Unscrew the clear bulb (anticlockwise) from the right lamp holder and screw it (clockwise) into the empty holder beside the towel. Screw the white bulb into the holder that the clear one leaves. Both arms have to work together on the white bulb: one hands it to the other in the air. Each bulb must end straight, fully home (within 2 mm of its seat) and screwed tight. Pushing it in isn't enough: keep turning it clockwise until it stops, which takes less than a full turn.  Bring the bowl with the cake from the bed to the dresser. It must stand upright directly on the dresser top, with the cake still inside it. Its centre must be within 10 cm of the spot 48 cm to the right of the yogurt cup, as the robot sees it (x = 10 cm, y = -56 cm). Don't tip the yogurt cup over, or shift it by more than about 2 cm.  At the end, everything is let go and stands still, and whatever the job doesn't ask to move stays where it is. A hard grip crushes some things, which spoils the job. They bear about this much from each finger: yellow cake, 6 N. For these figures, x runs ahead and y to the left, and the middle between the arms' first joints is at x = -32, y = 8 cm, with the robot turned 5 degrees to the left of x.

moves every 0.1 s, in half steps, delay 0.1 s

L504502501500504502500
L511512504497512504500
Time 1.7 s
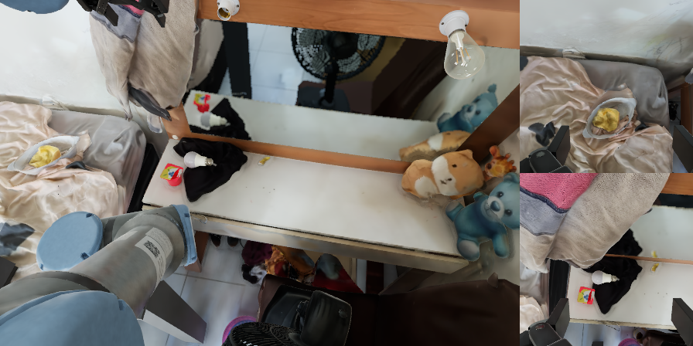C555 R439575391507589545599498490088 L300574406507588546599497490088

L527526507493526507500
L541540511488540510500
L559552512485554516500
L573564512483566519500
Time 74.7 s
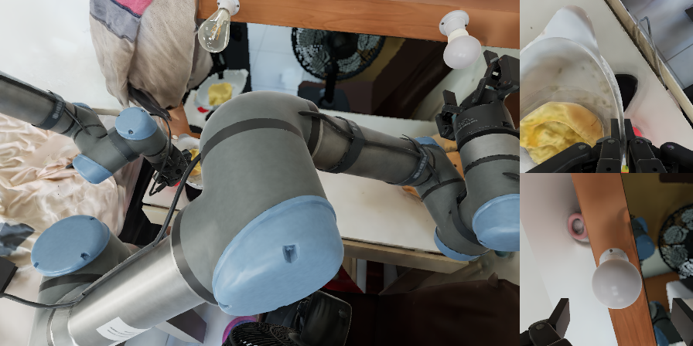C555 R590584368519496598477597509087 L438693382510597520427521435005

L703550498507520495495
L698556483507520493495
L688558469507520493495
L672562456507518495495
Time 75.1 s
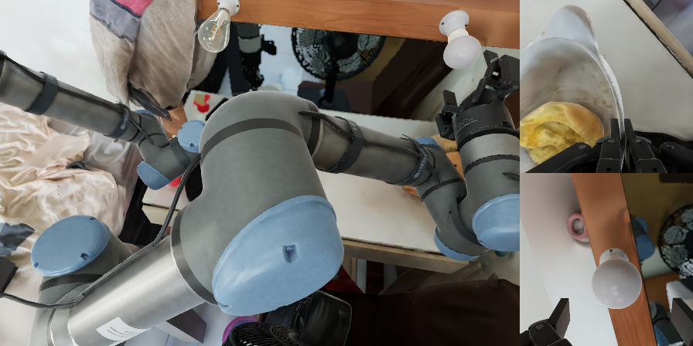C555 R590584368519496598477597509087 L475701381517596523421527446005

L653558449505516495495
L629552447503514494495
L602546450503512494495
L574538460502510498495
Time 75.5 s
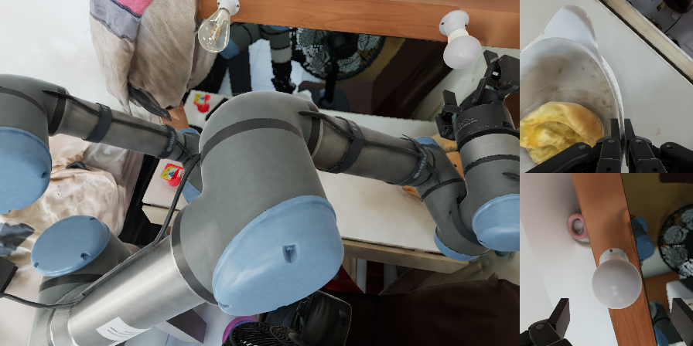C555 R590584368519496598477597509087 L502711373523594524417532455005

L545524475502506498495
L518512487
L503506496
hold
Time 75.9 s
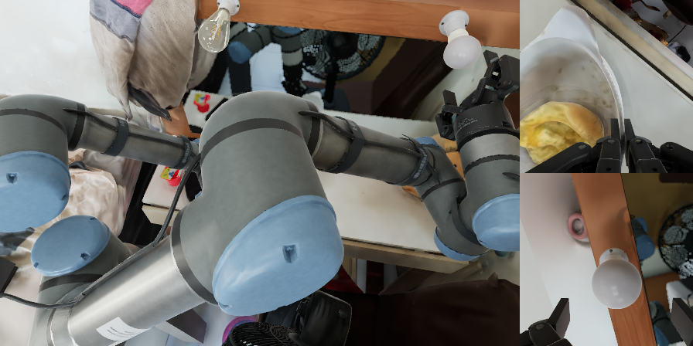C555 R590584368519496598477597509087 L510714368525594524415533458005

hold
hold
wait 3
L500510500
L500520500
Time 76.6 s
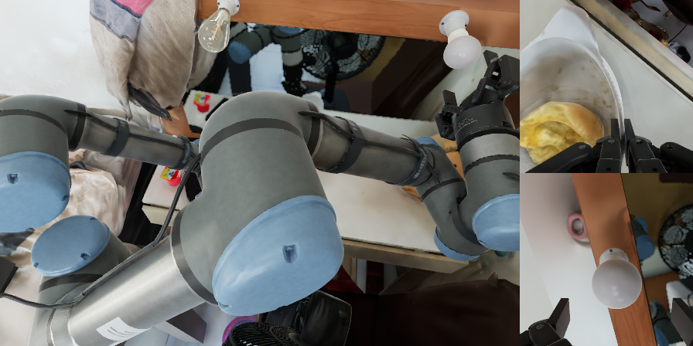C555 R590584368519496598477597509087 L510715368525594524415533458005

L500524500
L502520500
L502514500
L502512500
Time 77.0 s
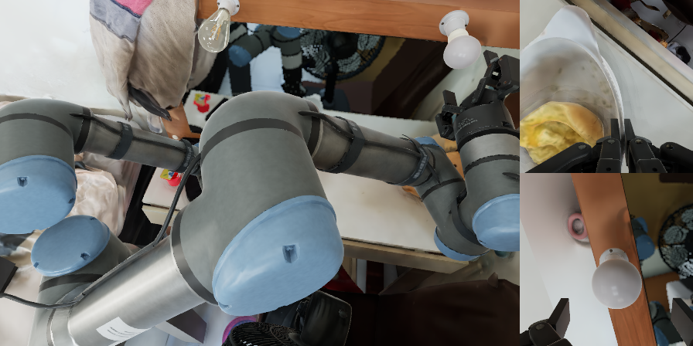C555 R590584368519496598477597509087 L510719368525594524415533458005

L500508500
L500506500
L500502500500500500519
L500502500500500500519
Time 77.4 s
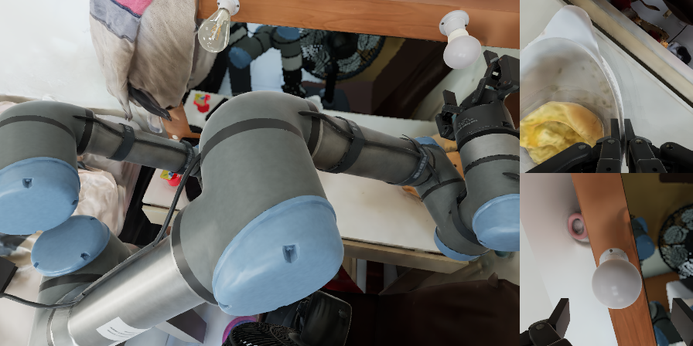C555 R590584368519496598477597509087 L510720368525594524415533458005

L500502500500500500519
L500502500500500502509
hold
hold
